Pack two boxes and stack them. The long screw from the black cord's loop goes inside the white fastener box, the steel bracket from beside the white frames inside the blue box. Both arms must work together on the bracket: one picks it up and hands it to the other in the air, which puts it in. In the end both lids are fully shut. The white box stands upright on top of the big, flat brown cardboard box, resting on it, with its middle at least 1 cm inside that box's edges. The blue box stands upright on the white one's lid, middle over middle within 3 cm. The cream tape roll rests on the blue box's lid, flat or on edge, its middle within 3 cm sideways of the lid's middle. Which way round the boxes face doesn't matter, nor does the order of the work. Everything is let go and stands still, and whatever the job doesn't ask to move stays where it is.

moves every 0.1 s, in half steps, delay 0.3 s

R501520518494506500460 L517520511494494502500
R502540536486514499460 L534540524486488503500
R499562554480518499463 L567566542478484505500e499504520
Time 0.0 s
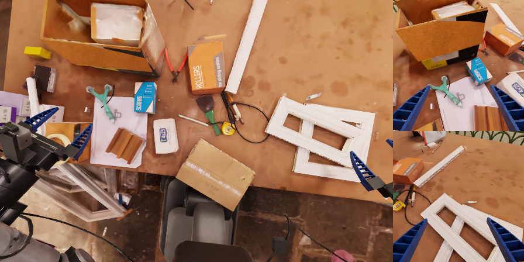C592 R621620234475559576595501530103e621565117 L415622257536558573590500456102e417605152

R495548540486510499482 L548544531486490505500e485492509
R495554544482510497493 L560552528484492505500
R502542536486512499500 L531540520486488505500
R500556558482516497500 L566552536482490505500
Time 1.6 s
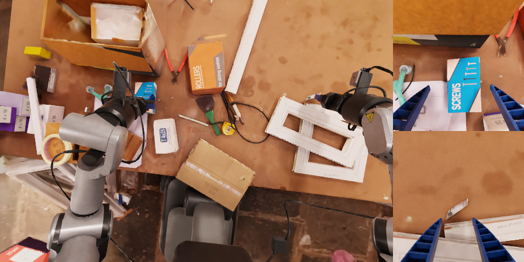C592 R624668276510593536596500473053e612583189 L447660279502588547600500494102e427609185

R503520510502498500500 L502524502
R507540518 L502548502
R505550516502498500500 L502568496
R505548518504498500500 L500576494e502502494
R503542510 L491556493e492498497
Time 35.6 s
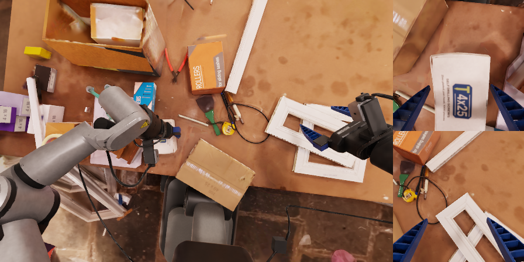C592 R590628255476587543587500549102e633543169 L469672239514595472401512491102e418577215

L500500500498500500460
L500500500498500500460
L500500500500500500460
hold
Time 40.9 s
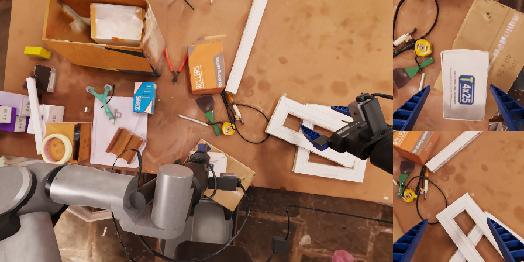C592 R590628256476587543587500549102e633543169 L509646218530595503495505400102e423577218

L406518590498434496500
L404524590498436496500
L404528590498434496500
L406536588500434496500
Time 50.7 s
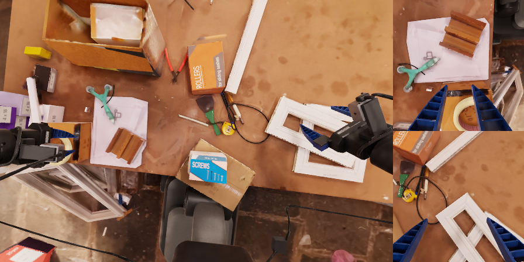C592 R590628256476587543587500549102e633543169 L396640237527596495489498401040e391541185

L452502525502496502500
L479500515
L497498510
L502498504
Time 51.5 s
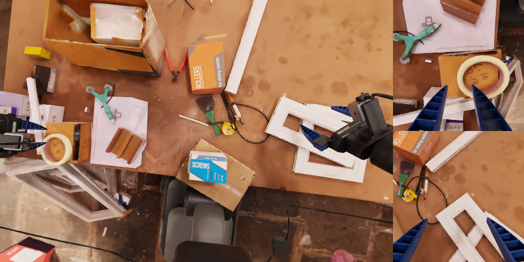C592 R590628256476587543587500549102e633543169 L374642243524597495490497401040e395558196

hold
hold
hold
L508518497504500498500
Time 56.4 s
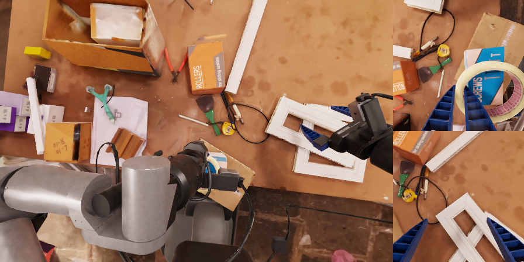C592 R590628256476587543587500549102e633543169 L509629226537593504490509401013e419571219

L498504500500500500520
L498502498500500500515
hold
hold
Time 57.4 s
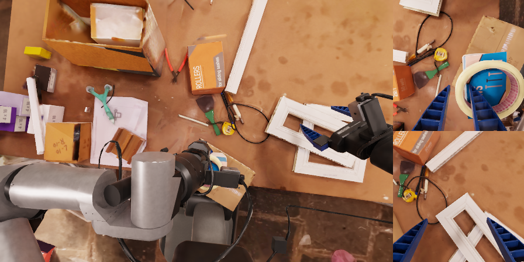C592 R590628256476587543587500549102e633543169 L511633225538593503490507401032e419568219

L457422545504498500540
L468448536504498498537
L483476519502498500525
L495492510502498500510
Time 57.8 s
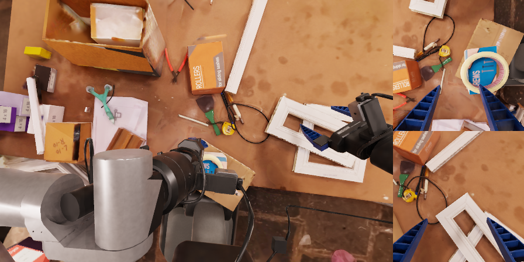C592 R590628256476587543587500549102e633543169 L505617229537593502489506401071e415557219

hold
hold
hold
hold
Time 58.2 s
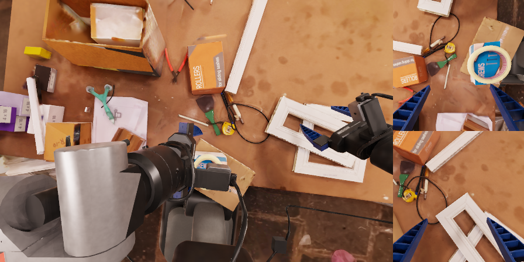C592 R590628256476587543587500549102e633543169 L502613232538593503490507401102e412553217

hold
hold
hold
hold
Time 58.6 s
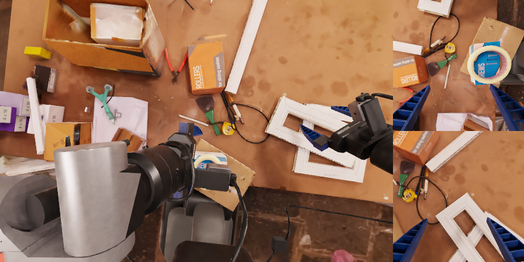C592 R590628256476587543587500549102e633543169 L502612232538593503490508401102e412553217

hold
hold
hold
hold
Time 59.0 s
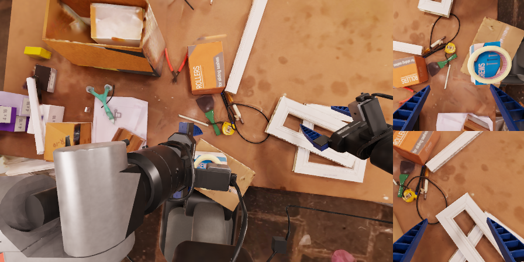C592 R590628256476587543587500549102e633543169 L502612232538593503490508401102e412553217

hold
hold
hold
hold
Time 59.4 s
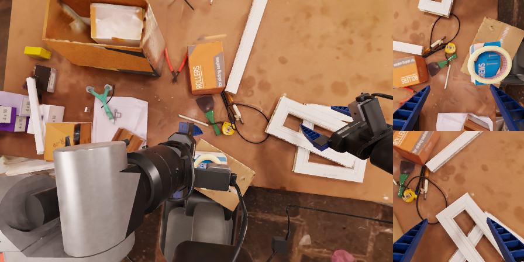C592 R590628256476587543587500549102e633543169 L502612232538593503490508401102e412553217

done
